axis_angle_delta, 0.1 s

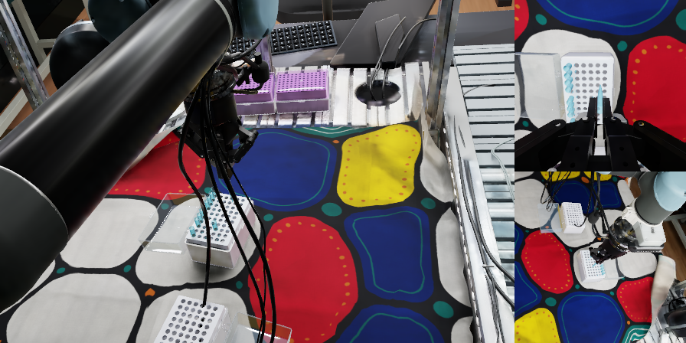R 637 -22 153, 0 0 -100, -19 -98 0, 8. Camera -1 -248 738, 72 20 -66, 14 -98 -13

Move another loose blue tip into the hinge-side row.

position: -0.7 3.9 3.3; rotation: -0.13 -0.99 -0.02 0.3; gripper: 0.0
